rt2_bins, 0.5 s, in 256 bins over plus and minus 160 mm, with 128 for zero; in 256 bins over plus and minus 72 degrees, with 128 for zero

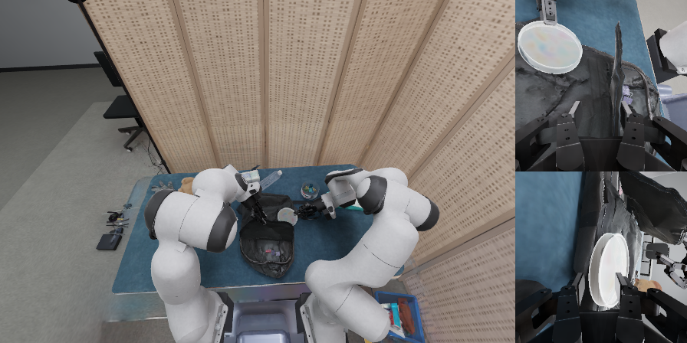R 437 -190 59, -20 89 -42, -9 41 91, 36. L 373 -1 137, -38 -54 -75, -91 5 42, 44. Camera -114 -11 1091, 64 3 -77, 1 -100 -3

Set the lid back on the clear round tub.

0 127 134 148 130 129 128 165 128 128 128 128 128 128 124
